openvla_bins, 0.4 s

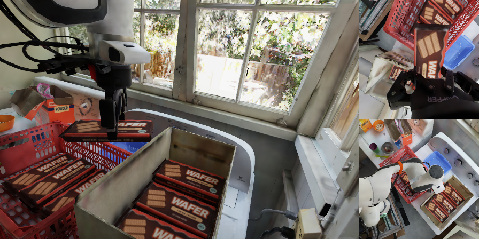R -157 28 442, -9 91 40, -8 -40 91, 76. Camera 482, 11 -92 -38

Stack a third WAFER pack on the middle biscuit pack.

164 137 115 125 155 139 104
